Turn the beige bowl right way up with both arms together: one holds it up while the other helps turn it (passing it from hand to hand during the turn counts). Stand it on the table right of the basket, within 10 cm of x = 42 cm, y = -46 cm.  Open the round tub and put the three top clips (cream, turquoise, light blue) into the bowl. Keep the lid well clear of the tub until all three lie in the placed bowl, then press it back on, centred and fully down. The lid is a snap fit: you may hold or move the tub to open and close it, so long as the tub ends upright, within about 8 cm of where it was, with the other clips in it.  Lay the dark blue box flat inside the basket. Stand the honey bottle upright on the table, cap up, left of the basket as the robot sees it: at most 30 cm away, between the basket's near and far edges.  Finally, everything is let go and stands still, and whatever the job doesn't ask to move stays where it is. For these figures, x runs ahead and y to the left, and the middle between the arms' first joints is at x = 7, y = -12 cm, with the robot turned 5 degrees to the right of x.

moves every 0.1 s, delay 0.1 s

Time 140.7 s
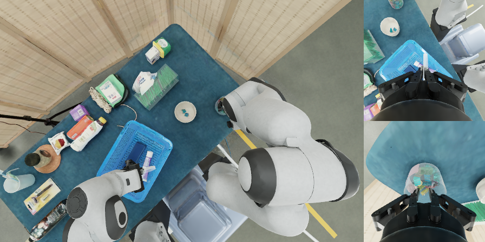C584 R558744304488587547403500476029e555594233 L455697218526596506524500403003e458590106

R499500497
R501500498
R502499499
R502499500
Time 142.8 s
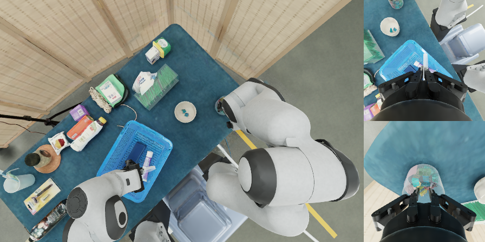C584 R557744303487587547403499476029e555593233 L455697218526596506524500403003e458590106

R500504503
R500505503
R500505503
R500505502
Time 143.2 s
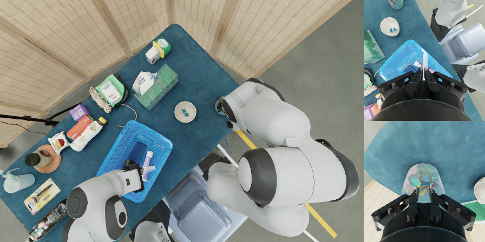C584 R557744303487587547403499475029e555594233 L455697218526596506524500403003e458590106

R501505502
R501505502
R501505502
R500505502
R500505502
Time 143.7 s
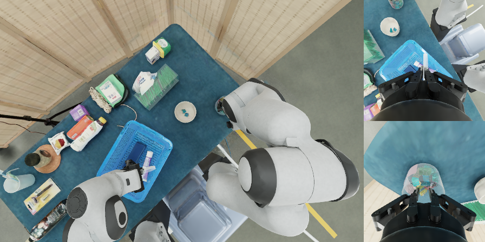C584 R557744303487587548403499476029e555594234 L455697218526596506524500403003e458590106

R500505501
R500504501
R500502500
hold
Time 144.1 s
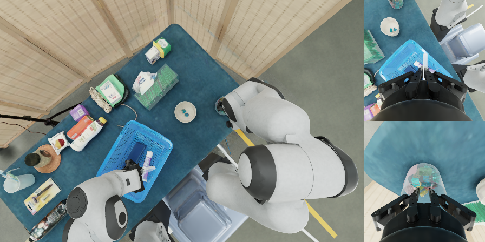C584 R557745304488587548403499476029e555594235 L455697218526596506524500403003e458590106

R500500500
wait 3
R500500500500500500471
R500500500500500500471
R500500500500500500471
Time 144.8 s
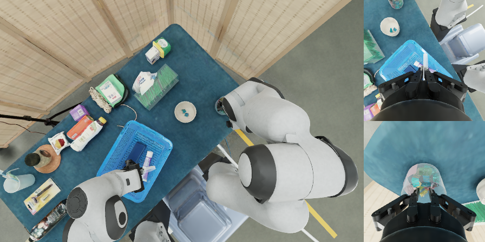C584 R557745304488587548403499476023e555594235 L455697218526596506524500403003e458590106

R499501498500500500483
R499501498500500500483
R499501498500500500483
R500500500
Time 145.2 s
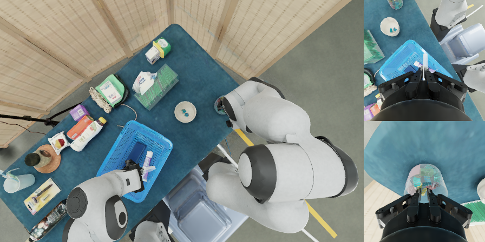C584 R557745305488587548403499477017e555594235 L455697218526596506524500403003e458590106

hold
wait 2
R500500500500500500514
R500500500500500500506
R500500500500500500506
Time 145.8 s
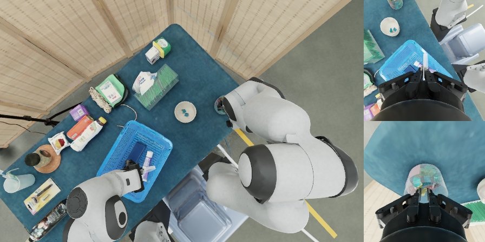C584 R557745304488587548403499477023e555594235 L455697218526596506524500403003e458590106

hold
hold
R502498501
R502498502
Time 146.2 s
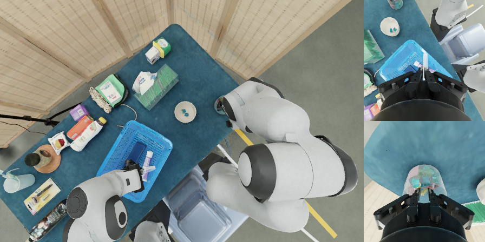C584 R557745304488587547403499476023e555594235 L455697218526596506524500403003e458590106

R502498502
R502498501
R501498501
R501498501
R500498501
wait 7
R501496497
R501493494
R502487491
R503481488
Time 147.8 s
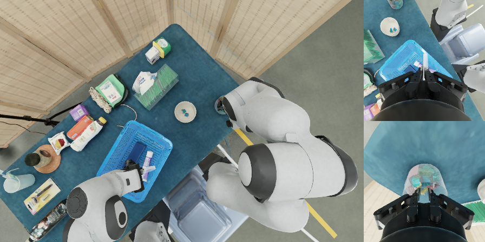C584 R557745305488587548403499477023e555594234 L455697218526596506524500403003e458590106

R503476485
R503471483
R503473487498503504500
R504476491497507507500
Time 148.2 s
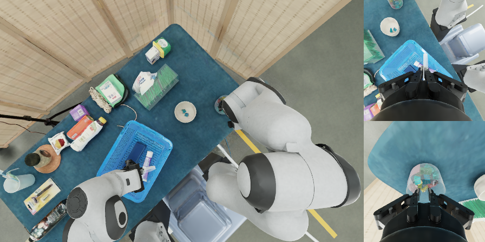C584 R558740303487587548403498477023e553592229 L455697218526596506524500403003e458590106

R505480494494511510500
R504485496493512511500
R501488496491512512500
R498490496491512512500
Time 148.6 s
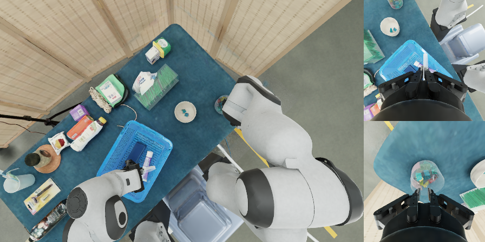C584 R561735304484588545401488488023e552590223 L455697218526596506524500403003e458590106

R497492494489513512500
R497493493489513511500
R498495492487514510500
R499497491487514508500
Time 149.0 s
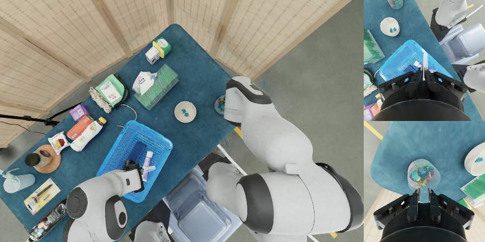C584 R560733305479591537403476506023e551589221 L455697218526596506524500403003e458590106

R499499489486515507500
R499500488485516505500
R499501487484517504500
R499502486484517502500
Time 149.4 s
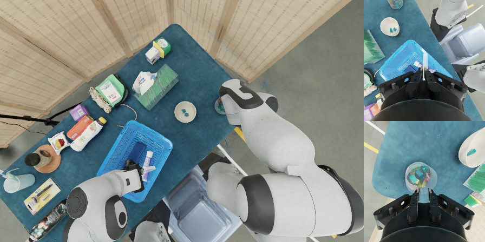C584 R559734305479594528407472523023e552589220 L455697218526596506524500403003e458590106

R499501487489512501500
R499501488493506500500
R499500489496502500500
R499499490497501500500
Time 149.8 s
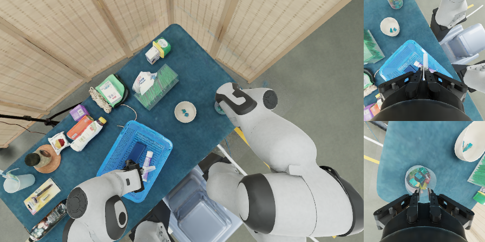C584 R559734304481596522411473536023e552589220 L455697218526596506524500403003e458590106

R499499491
R499499491
R499498492
R499497494
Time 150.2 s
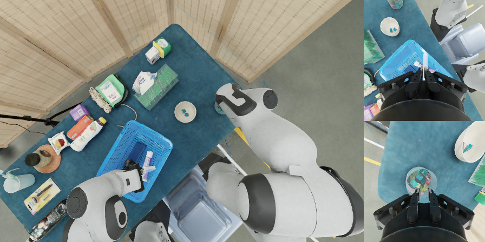C584 R559735303480596520411474537023e552589220 L455697218526596506524500403003e458590106

R499497497
R499498499
hold
hold
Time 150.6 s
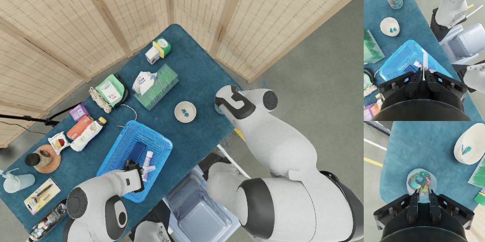C584 R559734301481596520411474538023e551589218 L455697218526596506524500403003e458590106

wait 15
R500504501
R499507502
R499508503
R499509504
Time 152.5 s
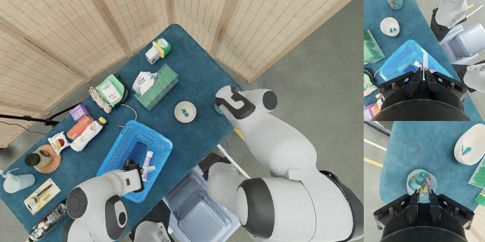C584 R559735301480596519411475538023e552589219 L455697218526596506524500403003e458590106

R499510505500499499500
R499508506
R499509507
R499510507
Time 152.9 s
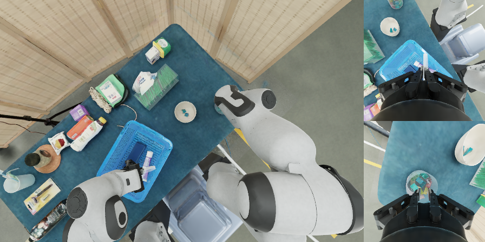C584 R558737301480596517411475538023e552590222 L455697218526596506524500403003e458590106

R500509506
R499509506
R499510507503500499500
R499508507503500499500
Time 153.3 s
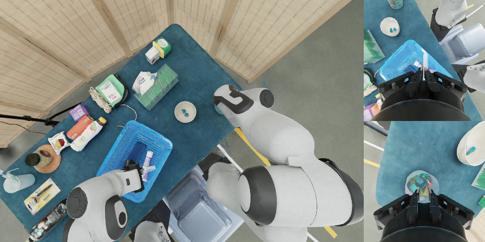C584 R558740301480597517411475538023e553591225 L455697218526596506524500403003e458590106

R499509507503500499500
R499509507
R499508506
R499506506
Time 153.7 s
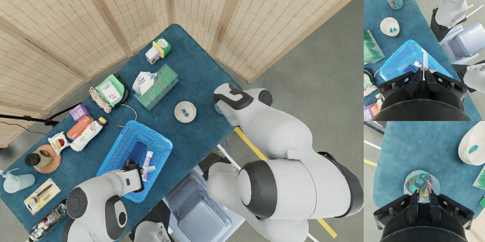C584 R558742302480596517411475538023e554591228 L455697218526596506524500403003e458590106

R499504505
R500502505
R500501504
R501500504503500499500
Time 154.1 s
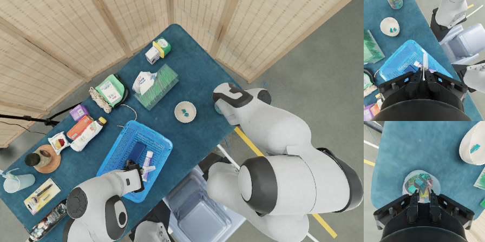C584 R557743302480596517411475538023e554592229 L455697218526596506524500403003e458590106

R501500504503500499500
R500501503
R500501502
hold
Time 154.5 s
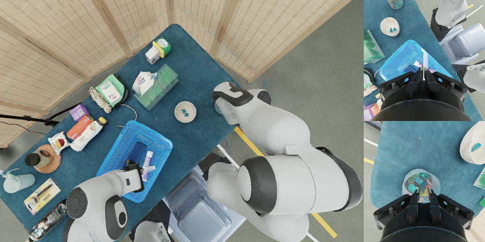C584 R557743303481596519411475537023e554592230 L455697218526596506524500403003e458590106

hold
hold
hold
hold
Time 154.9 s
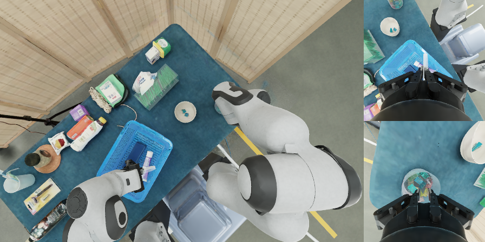C584 R557743303481596519411475537023e554592230 L455697218526596506524500403003e458590106

R500502500
R499505501
R499507501
R498509502
R498507502
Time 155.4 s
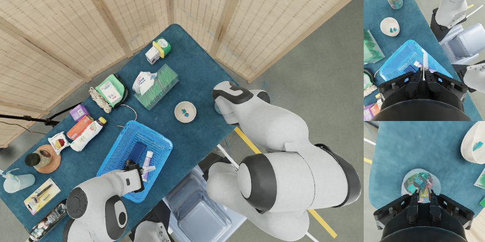C584 R557744303481596520411474537023e554593231 L455697218526596506524500403003e458590106

R499505502
R500500500
R500500500
hold
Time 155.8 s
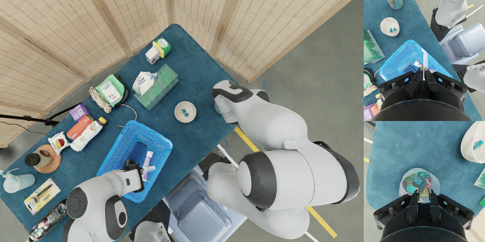C584 R557744304481596520411474537023e554593232 L455697218526596506524500403003e458590106

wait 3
R501500498
R503500498
R504501497
R505501496
R505501496
R504501496
R503502496
R501503497
R500503497
R499504497
R499504497
R499504497
R499504497
R499504497
R500504497
R500504497
R500504497
R500504498
R500501497
R500498497
R500497497
R499498494
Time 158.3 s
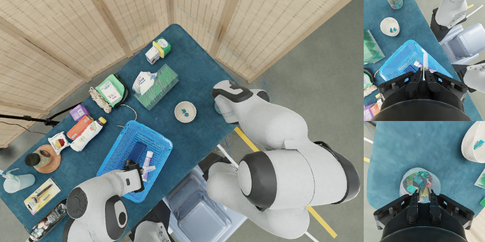C584 R557744304481596520411474537023e554593232 L455697218526596506524500403003e458590106

R497498491
R497499490
R496500488
R499501488499501498500
